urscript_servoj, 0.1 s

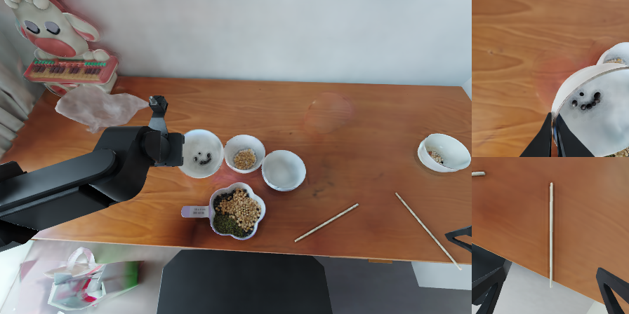R joints 40 47 -32 -104 -51 33 67, 302 -471 104, 25 11 -96, 40 -92 0, 99. L joints 33 -42 -68 124 52 66 -61, 471 168 135, 43 -14 -89, -9 -99 12, 5. Torso joints 140. Base. Camera 216 24 567, 49 0 -87, -1 -100 0
servoj([0.6983, 0.8211, -0.5650, -1.8134, -0.8925, 0.5844, 1.1638]) # right
rq_move(2) # right
servoj([0.5792, -0.7379, -1.1846, 2.1642, 0.9081, 1.1599, -1.0565]) # left
rq_move(243) # left
set_torso([0.140])
set_base([0.000, 0.000, 0.0000])

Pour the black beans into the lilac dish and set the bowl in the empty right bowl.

servoj([0.5757, -0.6920, -1.2630, 2.1814, 0.7863, 1.2783, -1.0380]) # left
rq_move(255) # left
set_base([0.000, 0.000, 0.0003])
